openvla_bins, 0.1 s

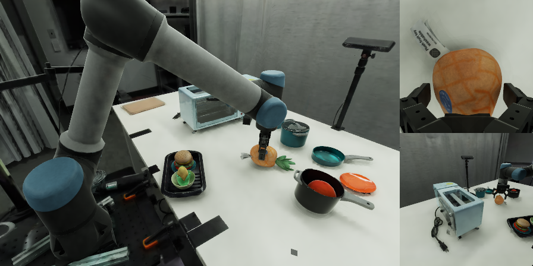R 246 72 766, 5 87 49, 37 -48 80, 85. Camera 512, -5 -87 -50

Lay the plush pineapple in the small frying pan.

128 129 128 128 128 128 254
